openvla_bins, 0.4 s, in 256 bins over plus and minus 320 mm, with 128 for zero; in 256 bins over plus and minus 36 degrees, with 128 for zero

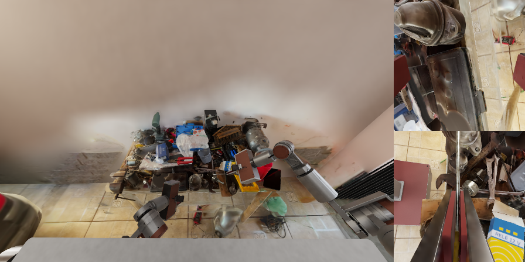R 183 237 750, -57 51 64, -4 -80 60, 2. L -92 341 732, 31 21 93, -14 97 -18, 84. Base. Camera 881, -1 -73 -68

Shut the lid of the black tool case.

128 128 128 128 128 128 0 123 129 131 130 118 123 255 128 128 128
